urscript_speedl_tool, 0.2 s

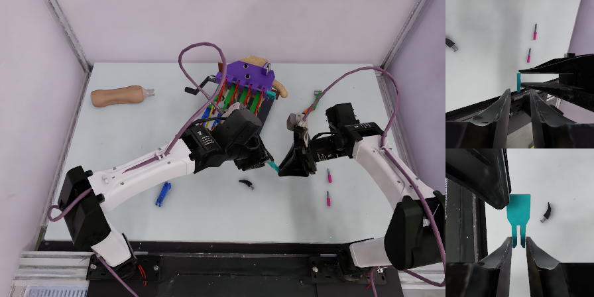R 148 785 399, -90 43 0, 14 31 94, 15. L 96 740 406, 53 72 46, 77 -63 10, 21. Camera 958, -1 86 51, 100 1 0

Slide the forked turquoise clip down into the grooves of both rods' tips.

speedl(in_tool([0.000, 0.003, -0.001, 0.01, 0.02, 0.01]), a=5) # right
rq_move(255) # right
speedl(in_tool([0.000, 0.000, 0.030, 0.00, 0.00, 0.00]), a=5) # left
rq_move(192) # left
